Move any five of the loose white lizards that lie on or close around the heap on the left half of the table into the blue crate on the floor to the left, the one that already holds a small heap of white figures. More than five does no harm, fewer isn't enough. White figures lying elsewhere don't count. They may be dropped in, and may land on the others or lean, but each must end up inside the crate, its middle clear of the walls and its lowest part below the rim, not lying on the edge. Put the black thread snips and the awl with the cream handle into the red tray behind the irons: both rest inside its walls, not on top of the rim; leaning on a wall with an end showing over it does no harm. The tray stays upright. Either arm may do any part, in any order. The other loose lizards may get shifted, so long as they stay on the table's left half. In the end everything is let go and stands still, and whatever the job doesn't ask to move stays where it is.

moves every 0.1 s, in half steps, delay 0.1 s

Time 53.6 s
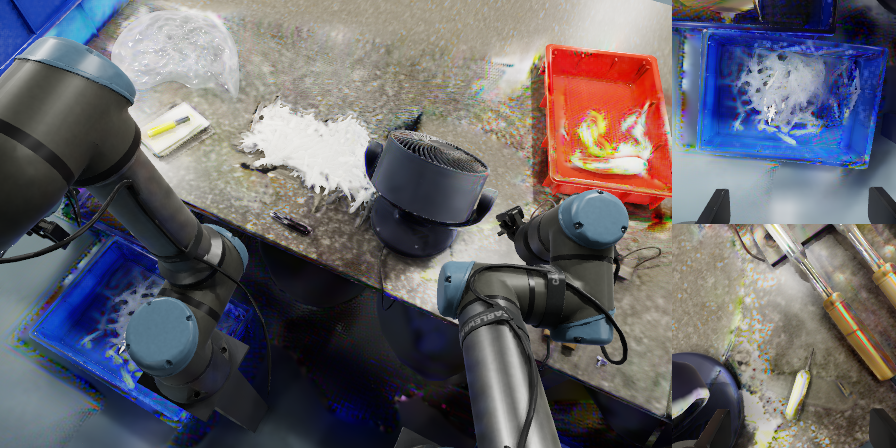C562 R584719347503597526541522411088 L342755375500600500593500463088

R469614468488536517500
R476592469491530513500
R481566474492524511500
R487540482494514505500
R494518492496506502500
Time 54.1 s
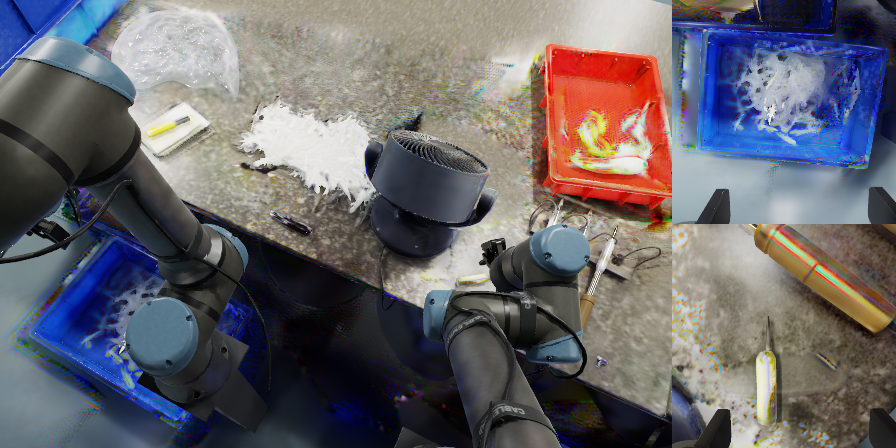C562 R578741341498598518515518403088 L342755375500600500593500463088

R499506498
hold
hold
hold
R495508509500500500460
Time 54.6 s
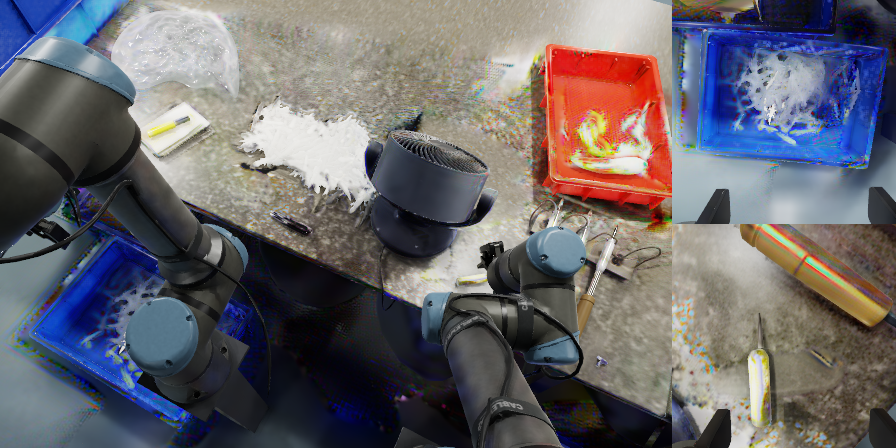C562 R578743340498599517514517402088 L342755375500600500593500463088

R491514518498500501460
R488518526497500499460
R489516528497500499469
R489516528497500499485
R491514522498500501492
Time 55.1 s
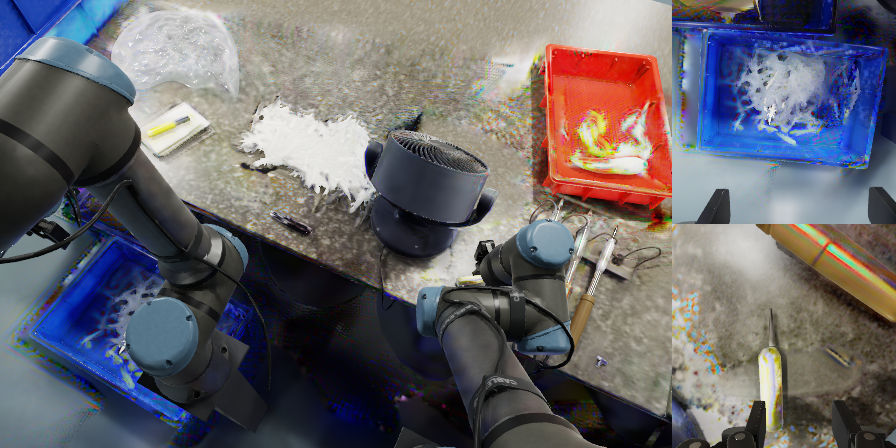C562 R576746344498599515514515402042 L342755375500600500593500463088

R494516521497500499500
R496520520497500499500
R496524524496500500500
R497518517
R497516512
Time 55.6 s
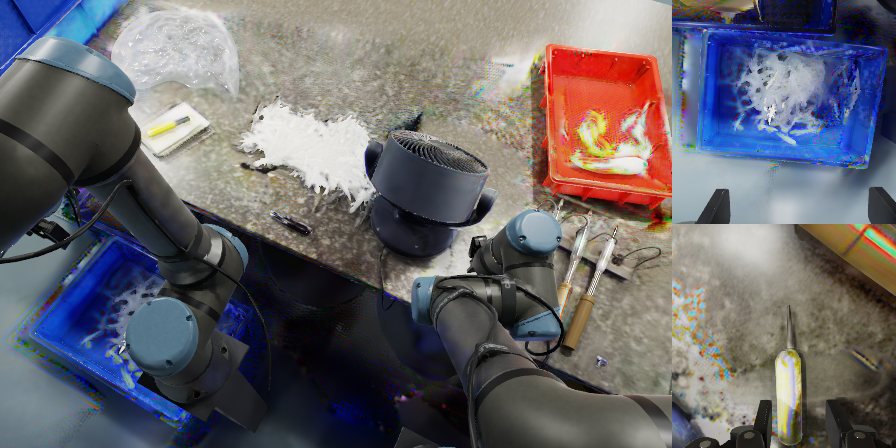C562 R575750349498599512514513402038 L342755375500600500593500463088

R499514507
R499516507
R499514503
R499514503
R498512501
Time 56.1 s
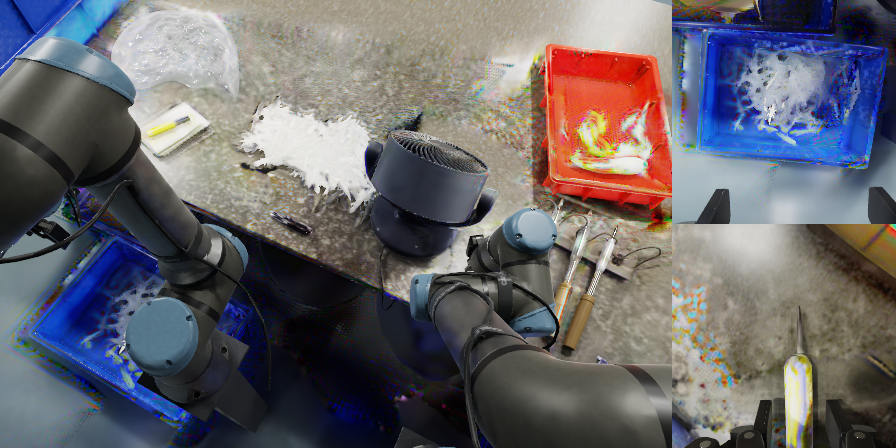C562 R575754350498599512514512402038 L342755375500600500593500463088

R498508501500502500462
R500504500500502500462
R500502500499500498464
R500500500500500500480
R500500500500500500483
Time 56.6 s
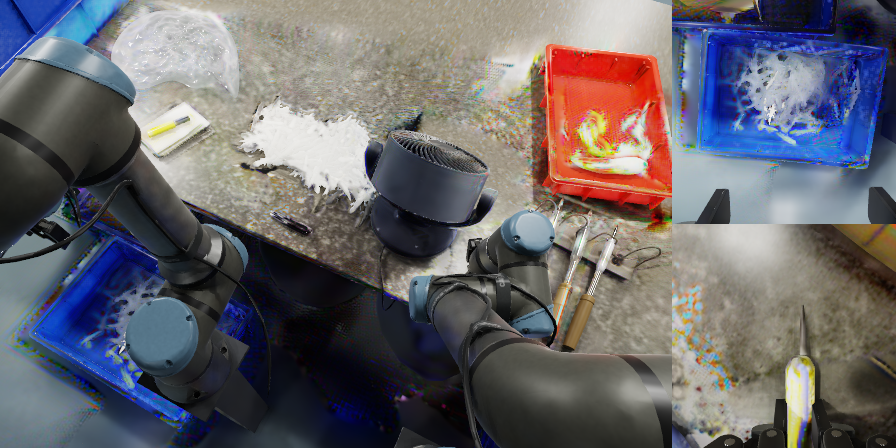C562 R575755351498599512514513402018 L342755375500600500593500463088

R500500500498500501483
R500500500500500500483
hold
hold
hold
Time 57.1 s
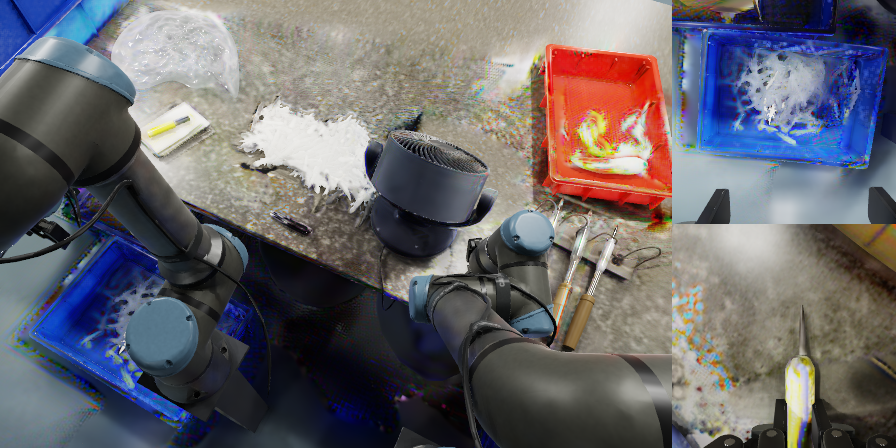C562 R575755351498599512514513402018 L342755375500600500593500463088

hold
R504490494
R506478490
R510470488
R511468490
R512468492
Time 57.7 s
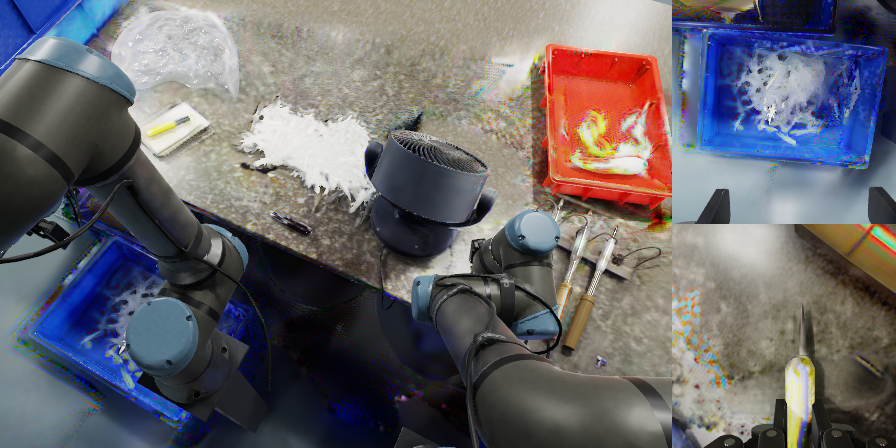C562 R576752349498599512514512402018 L342755375500600500593500463088

R510466493
R506476495
R506476495
R510474493
R512466492
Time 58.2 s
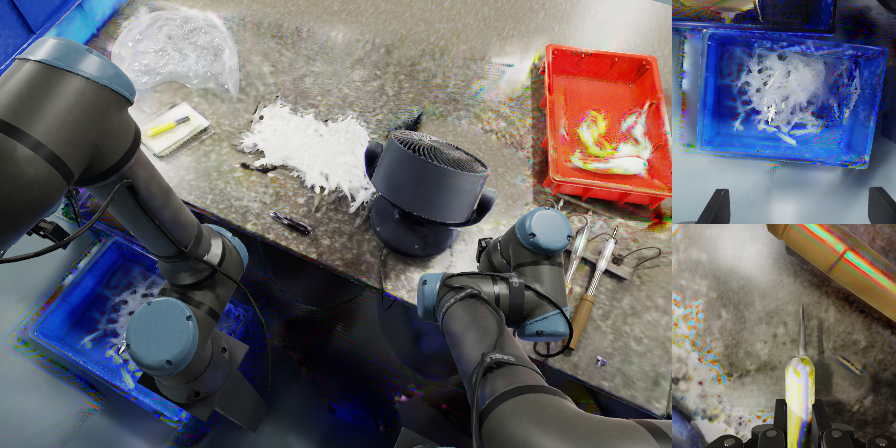C562 R578746346498599512514512402018 L342755375500600500593500463088

R512466492
R510468493
R511468490
R508476494
R508476494
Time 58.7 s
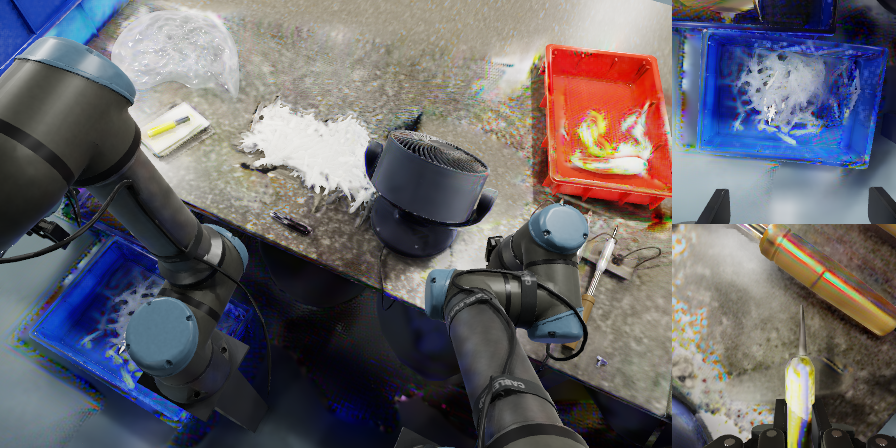C562 R580739344498599512514512402018 L342755375500600500593500463088

R508474494
R510466493
R511466490
R512468492
R511468490
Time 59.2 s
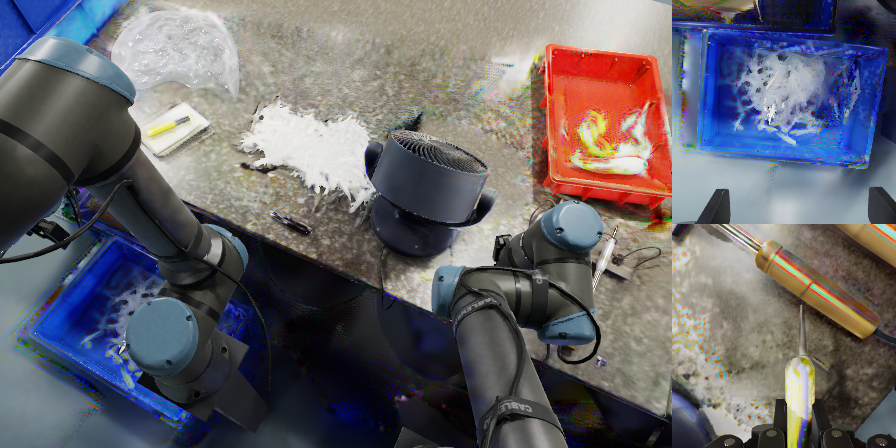C562 R582734342498599512514512402018 L342755375500600500593500463088

R506476495
R504486498
R501494502
R502496504
hold
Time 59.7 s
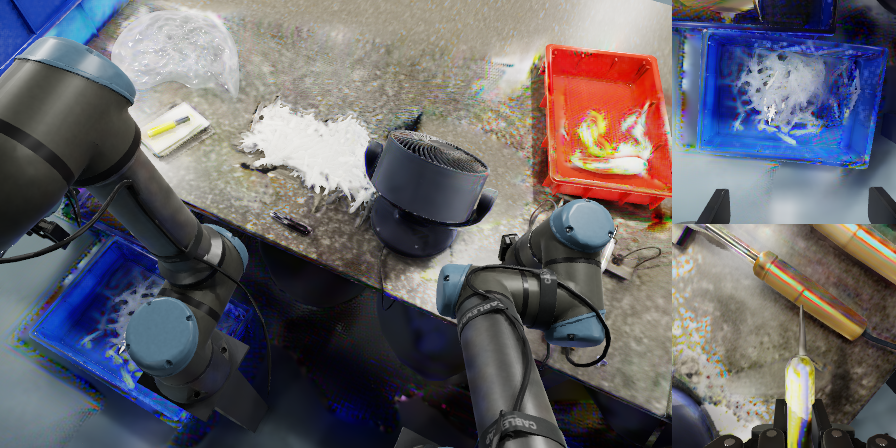C562 R583730341498599512514512402018 L342755375500600500593500463088

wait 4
R502498504
R507494514500494500490
R516486532501488497490
R526480549503482496490
R536474565505478496490
R547472577505472496490
R557468590506468495490
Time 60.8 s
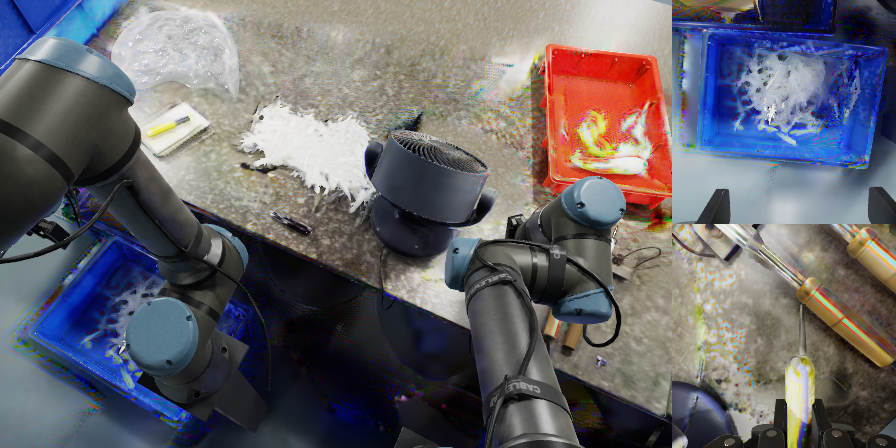C562 R588726351499599515526514404018 L342755375500600500593500463088

R568470598505464493490
R578470605507462492490
R588474608506458490490
R598478610508456489490
R609484609507454488490
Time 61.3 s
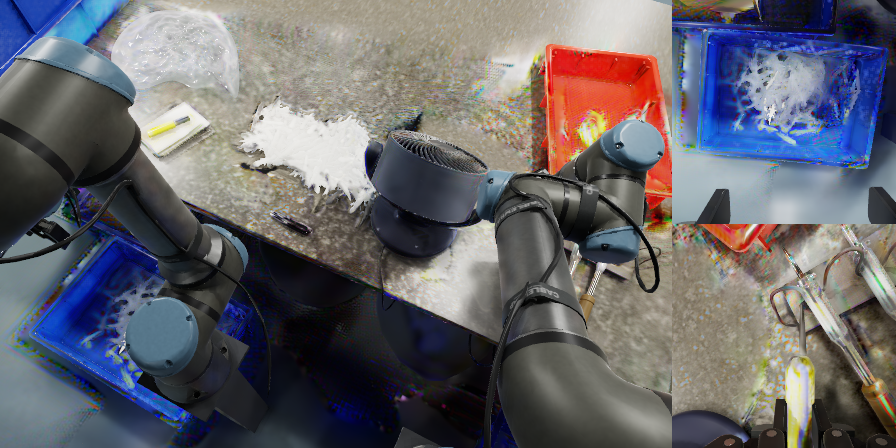C562 R603719371499598519550517415018 L342755375500600500593500463088

R616490606507454488490
R622494601507456488490
R627502592506456486490
R627508583506456486490
R627512574506458484490
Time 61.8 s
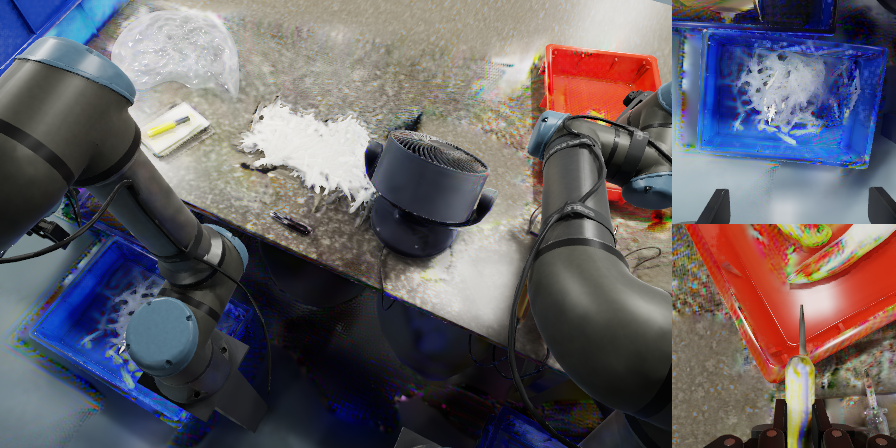C562 R632716397502596526580514442018 L342755375500600500593500463088

R624516562506460484490
R618520551506462484490
R610522542505466487490
R599522534503470488490
R586522525501474488490
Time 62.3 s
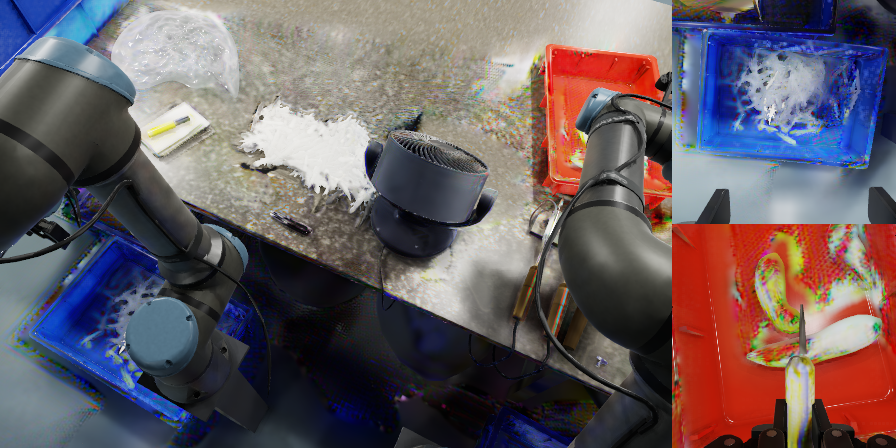C562 R657719410504595532594507467018 L342755375500600500593500463088

R569520518502478490490
R550516511501486493490
R529512506501492497490
R514506502
R504504498
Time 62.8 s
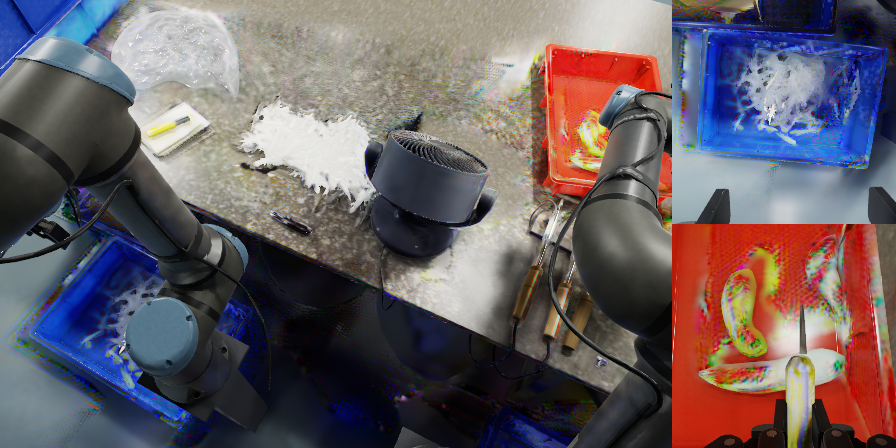C562 R672723414506594534598500482018 L342755375500600500593500463088

hold
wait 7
R500512500
R500524500
R500534500
R500536500
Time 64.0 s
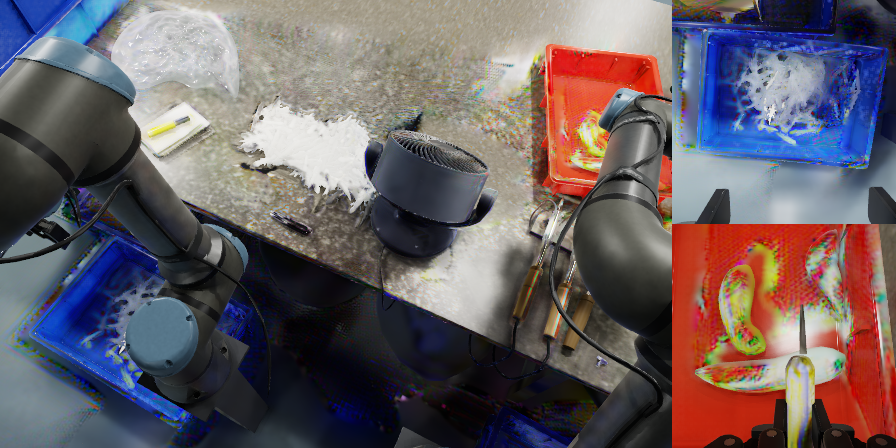C562 R672725414506594534598501482018 L342755375500600500593500463088

R498536501
R498534501
R498534501
R500530500
R501530502
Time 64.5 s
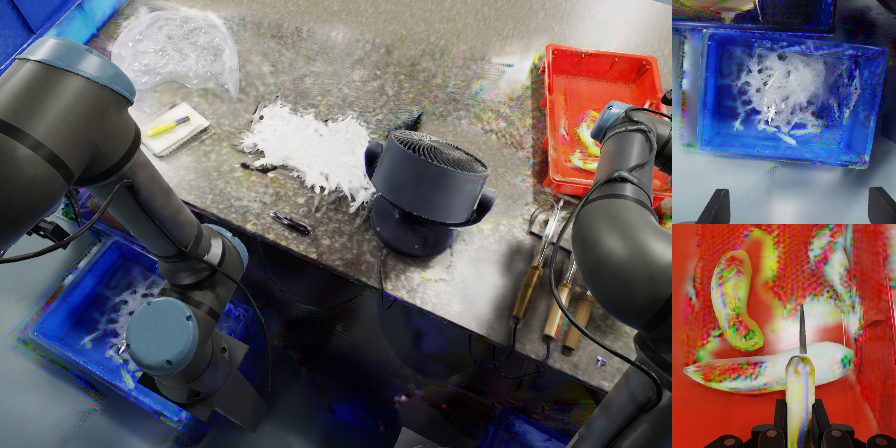C562 R672733414506594534598501483018 L342755375500600500593500463088

R498532501
R498534501
R498536501
R501534502
R498536501
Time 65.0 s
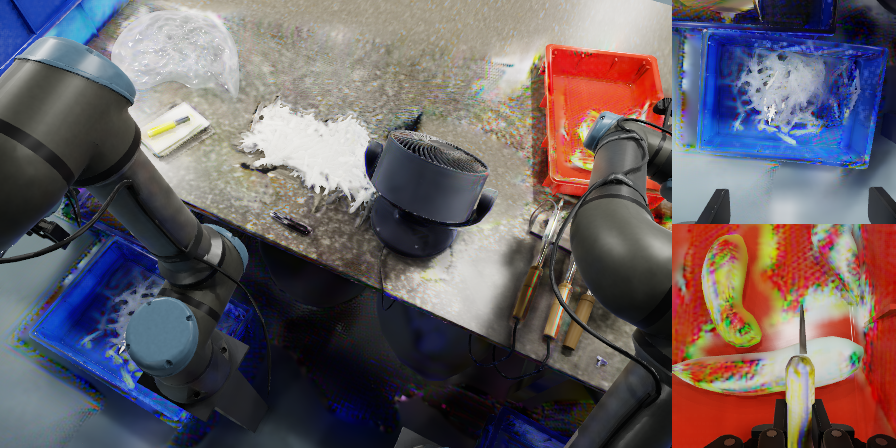C562 R672739413506594534598500483018 L342755375500600500593500463088

R498534501
R498530501
R500522500
R500516500
R500514500
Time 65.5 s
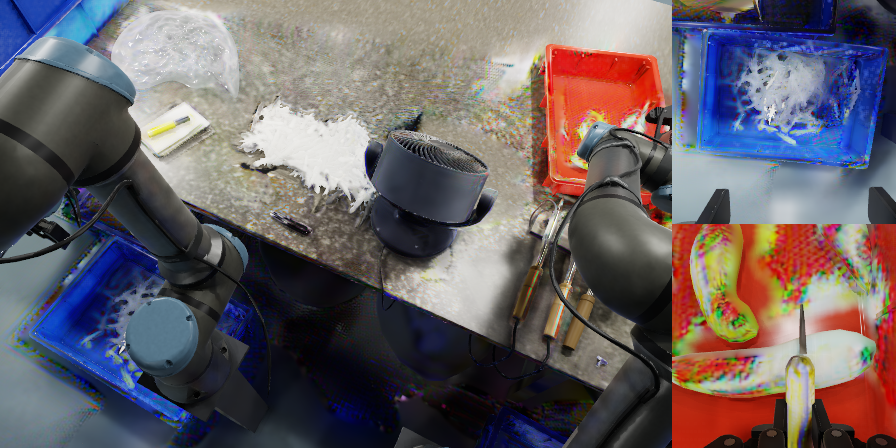C562 R671746413505594534598501483018 L342755375500600500593500463088

R501512502
R500512500
R501512502
R501508502500500500519
R501506502500500500519
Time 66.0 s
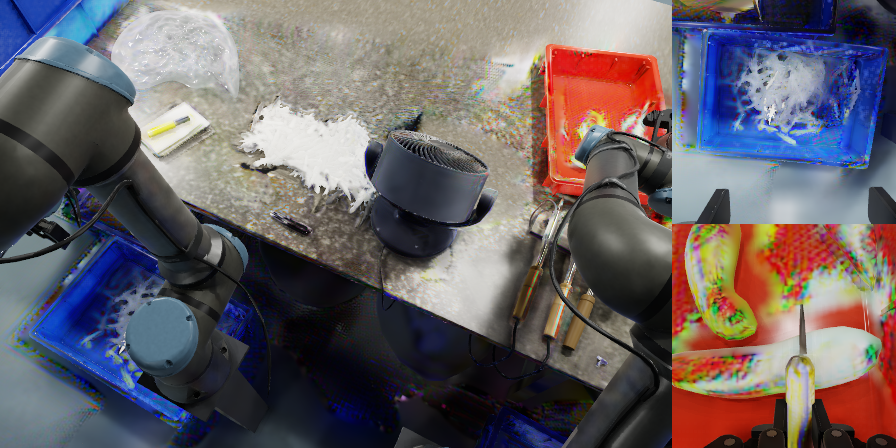C562 R671748413506594534598500483018 L342755375500600500593500463088

R500504500500500500519
R500502500500500500509
hold
hold
hold
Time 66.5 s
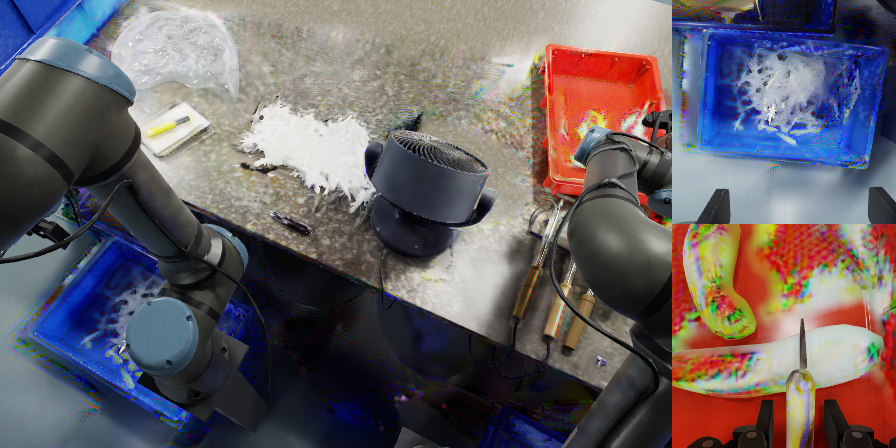C562 R671749413505594534598501483036 L342755375500600500593500463088

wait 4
R501486502
R501476502
R500466500
R500468500
R500466500
R500464500
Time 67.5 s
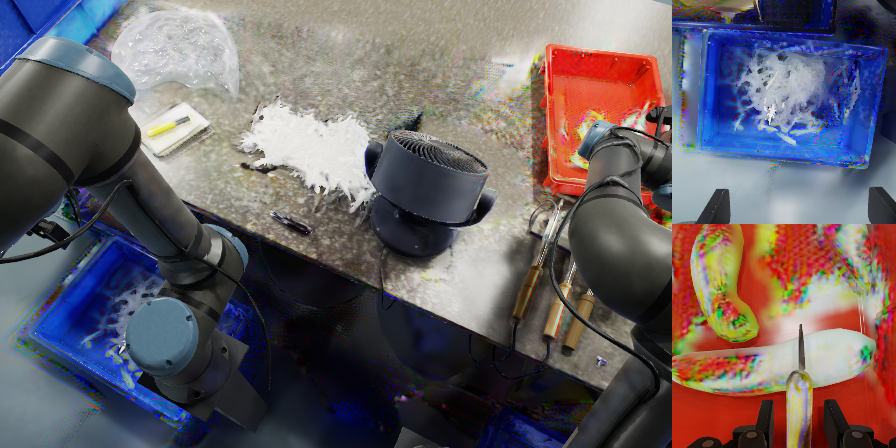C562 R671745413505594533598501483036 L342755375500600500593500463088

R501458502
R501460502
R501460502
R500458500
R500458500
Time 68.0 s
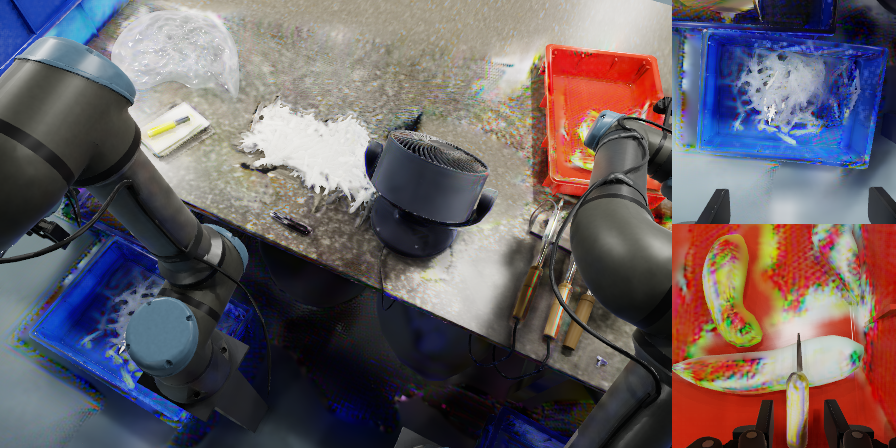C562 R671738413505594533598501483036 L342755375500600500593500463088

R500470500
R500482500
R500492500
R500492500
R500494500
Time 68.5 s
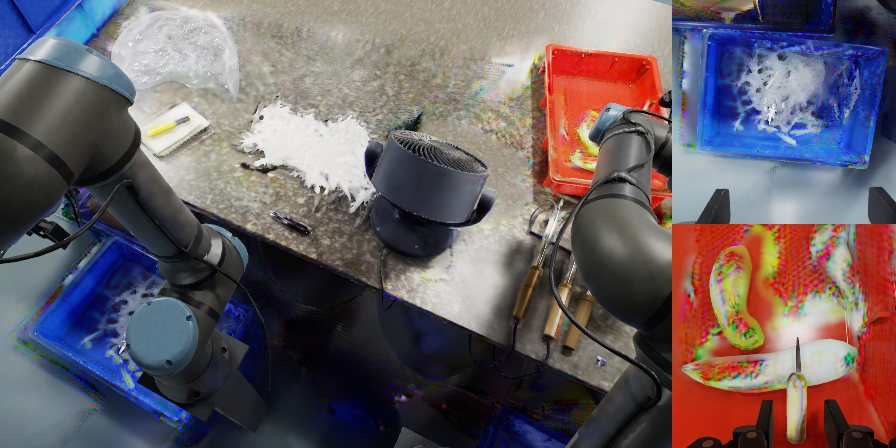C562 R671734413505594533598501483036 L342755375500600500593500463088

hold
hold
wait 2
R482490509499498498500
R433466531499492498500
R357430558497482499500
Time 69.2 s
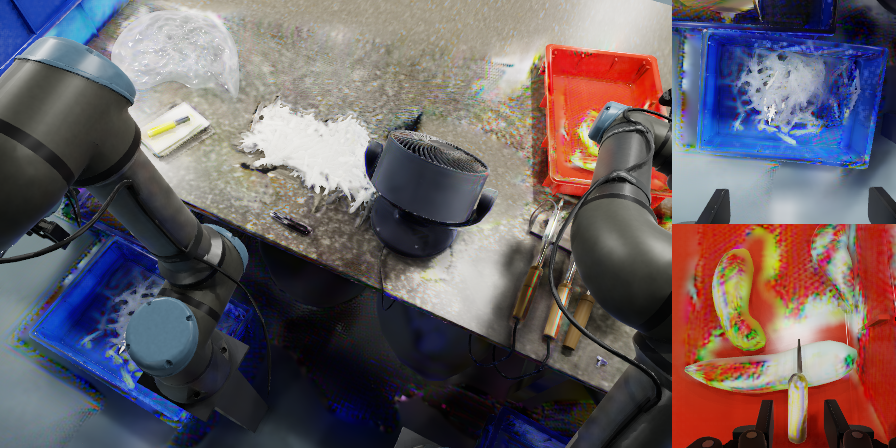C562 R670732414506594533599500483036 L342755375500600500593500463088

R280396574498472501500
R217368573496464502500
R303410542498476501500
R277402526497472499500
R233388503497466499500
